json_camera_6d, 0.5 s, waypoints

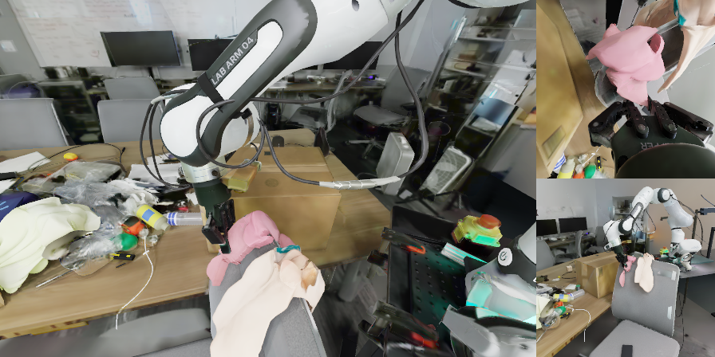R -95 156 526, 18 94 31, -13 33 -93, 27. Camera 764, 3 -81 -59
{"arm": {"position": [-0.095, 0.156, 0.526], "rotation": [0.975, -0.124, -0.183, -0.133, 0.330, -0.935], "gripper": 0.027}}

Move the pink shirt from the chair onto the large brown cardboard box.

{"arm": {"position": [-0.107, 0.130, 0.559], "rotation": [0.968, -0.238, -0.083, -0.019, 0.259, -0.966], "gripper": 0.000}}
